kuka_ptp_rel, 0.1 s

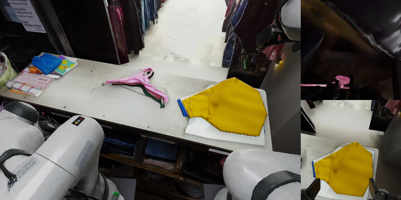R joints -7 -63 -5 -158 -1 124 -10, 353 -303 948, 49 -3 -87, -1 -100 3, 90. L joints 69 96 -15 -76 -150 98 63, 479 796 358, 74 66 10, -44 37 81, 20. Camera -111 15 1259, 64 8 -77, 8 -100 -4

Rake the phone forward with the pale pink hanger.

L: PTP_REL {A1 -0.03, A2 0.10, A3 0.01, A4 0.14, A5 0.03, A6 -0.11, A7 -0.01}
L: GRIP(0.3)
